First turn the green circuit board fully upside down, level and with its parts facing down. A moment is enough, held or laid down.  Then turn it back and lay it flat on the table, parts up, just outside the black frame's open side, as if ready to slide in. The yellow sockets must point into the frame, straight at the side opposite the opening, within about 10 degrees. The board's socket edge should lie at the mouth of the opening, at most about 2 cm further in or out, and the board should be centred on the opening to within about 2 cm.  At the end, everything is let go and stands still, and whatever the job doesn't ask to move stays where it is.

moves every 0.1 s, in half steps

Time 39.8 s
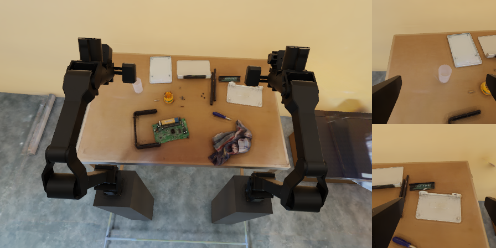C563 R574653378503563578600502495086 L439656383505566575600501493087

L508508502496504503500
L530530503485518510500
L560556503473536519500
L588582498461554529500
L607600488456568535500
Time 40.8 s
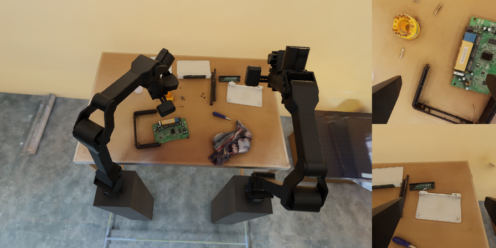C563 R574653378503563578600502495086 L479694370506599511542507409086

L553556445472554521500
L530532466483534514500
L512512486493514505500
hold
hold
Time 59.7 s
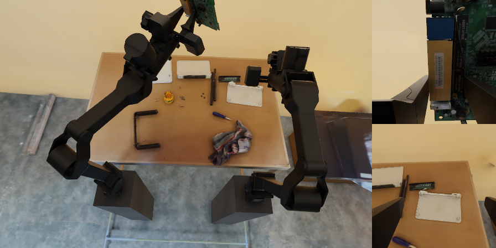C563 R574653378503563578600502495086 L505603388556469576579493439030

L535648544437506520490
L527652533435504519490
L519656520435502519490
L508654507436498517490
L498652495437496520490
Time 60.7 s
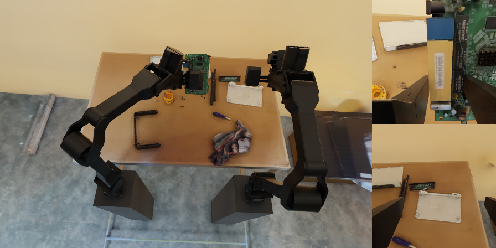C563 R574653378503563578600502495086 L503675384543570557590468472030

L459598443449484522490
L456584439451484523490
L455574436453484522490
L454560438456484521490
L455550441462486520490
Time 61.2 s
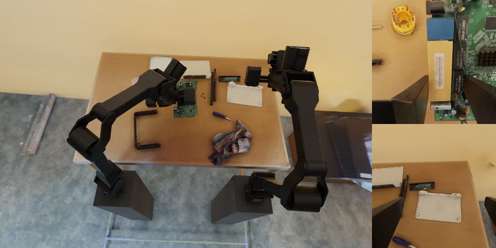C563 R574653378503563578600502495086 L492693368521594528598480496030

L459540443466486520490
L461532446469486519490
L464524450471488518490
L469516458478490515490
L474512465482492513490
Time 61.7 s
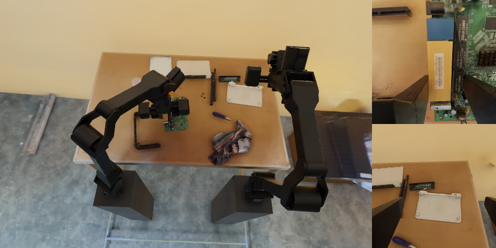C563 R574653378503563578600502495086 L483700356504600506600496509030

L481508473485494510490
L486504481489496508490
L492502489495496504490
L497500496
hold
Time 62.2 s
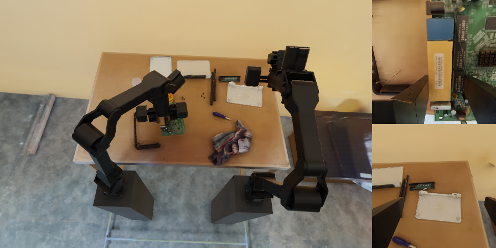C563 R574653378503563578600502495086 L480701352499600500599501512030

hold
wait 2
L501524503
L503576502
L501616498
L497600494
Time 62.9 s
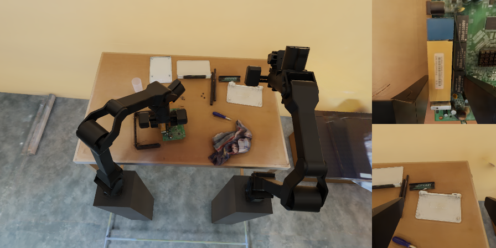C563 R574653378503563578600502495086 L480716352499600500599501512030

L497548496
L500510500
hold
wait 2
L500504500
L500506500
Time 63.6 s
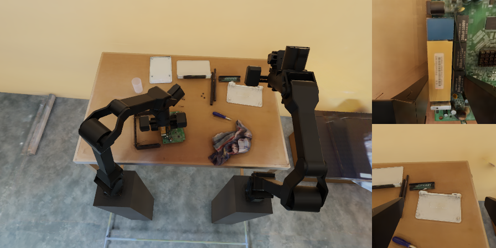C563 R574653378503563578600502495086 L480720352499600500599501512029

L500510500
L498510499
L498510499
L498510499
L501510498
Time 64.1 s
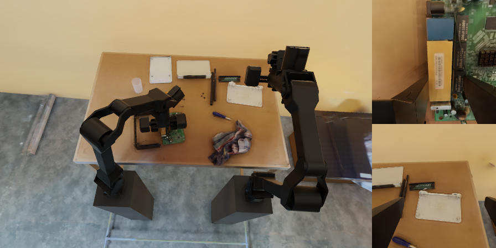C563 R574653378503563578600502495086 L480722352499600500599501512029

L501510498
L500510500
L500500500
L500500500
hold
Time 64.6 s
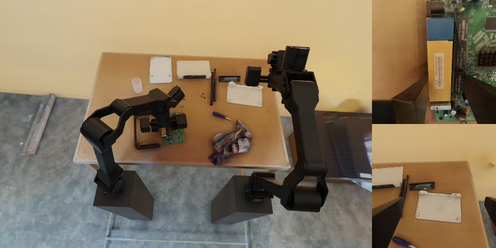C563 R574653378503563578600502495086 L480722352500600500599500512029

hold
hold
L500502500500500500519
L498500499500500500519
L500482500500500500518
L500466500
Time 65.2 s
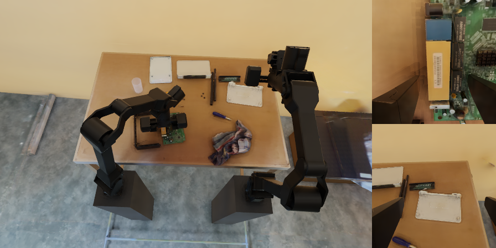C563 R574653378503563578600502495086 L480722352500600501599500512049

L500432500501500498537
L500410500501500498538
L502406501501500498525
L500414500
L500450500
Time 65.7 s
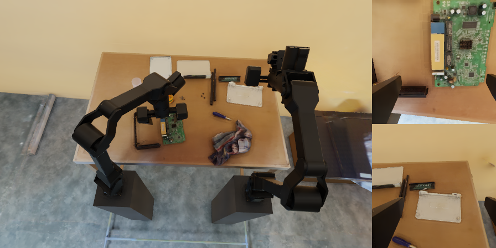C563 R574653378503563578600502495086 L480701352499600500599501512086

L500482500
hold
hold
hold
hold
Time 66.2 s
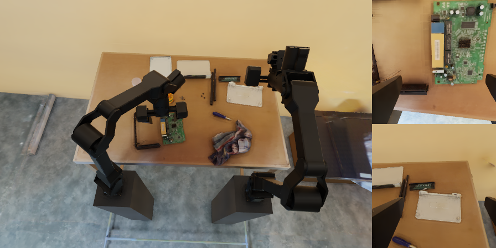C563 R574653378503563578600502495086 L480700352499600500599501512086

hold
hold
hold
hold
hold
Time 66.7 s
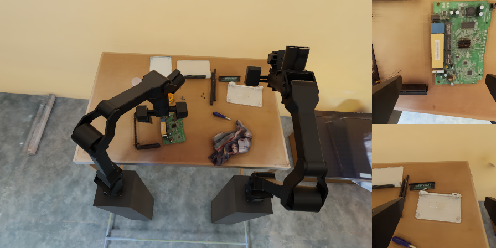C563 R574653378503563578600502495086 L480700352499600500599501512086

hold
hold
hold
hold
hold
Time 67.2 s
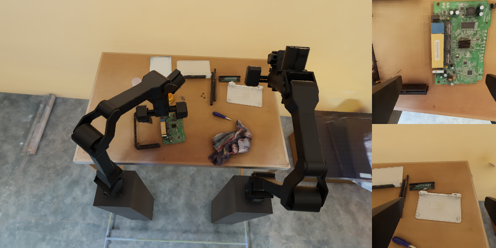C563 R574653378503563578600502495086 L480700352499600500599501512086

done
